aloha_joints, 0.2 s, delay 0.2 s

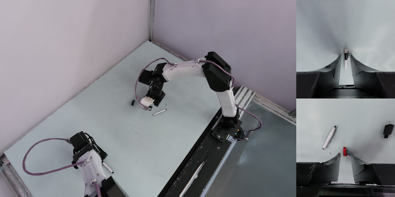R joints 19 122 88 -54 -14 -83, 380 -174 26, -3 24 -97, 98 20 2, 38. L joints -8 113 72 -33 -2 -8, 378 252 17, 28 -2 -96, 1 -100 2, 30. Camera 110 202 834, 33 -38 -86, -76 -65 0
[-0.138, 1.975, 1.249, -0.571, -0.026, -0.143, 0.33, 0.323, 2.125, 1.541, -0.947, -0.239, -1.454, 0.41]

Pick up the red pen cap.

[-0.143, 1.936, 1.274, -0.604, -0.035, -0.145, 0.39, 0.323, 2.142, 1.513, -0.916, -0.239, -1.456, 0.41]
